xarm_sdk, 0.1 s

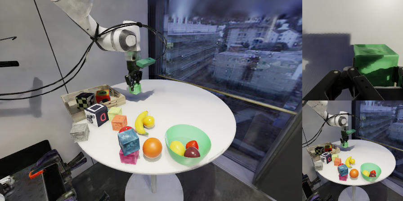R 672 162 98, -1 0 -100, -96 -28 1, 48. Camera 255 -418 399, 60 63 -48, 72 -69 -1
arm.set_servo_cartesian([672.1, 162.1, 98.0, 179.5, 0.0, -73.6])
arm.set_gripper_position(466)

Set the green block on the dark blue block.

arm.set_servo_cartesian([672.1, 162.1, 98.0, 179.5, 0.0, -73.4])
arm.set_gripper_position(83)
